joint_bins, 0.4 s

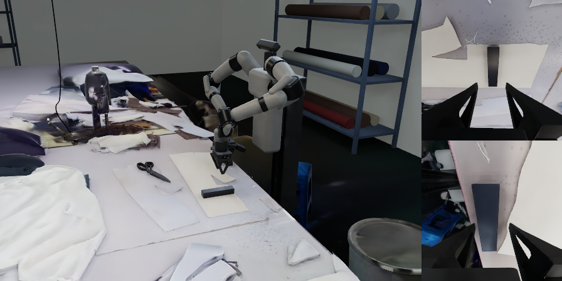R joints -47 44 -97 -128 34 72 6, 189 -88 27, 2 -1 -100, 100 -4 2, 66. L joints -58 70 -68 -106 -57 -55 -43, 346 262 125, 1 -1 -100, 2 100 -1, 55. Camera 917 1699 822, -32 -88 -34, -94 34 0

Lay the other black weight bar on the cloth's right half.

130 128 129 128 129 130 130 0 128 128 128 128 128 128 128 158
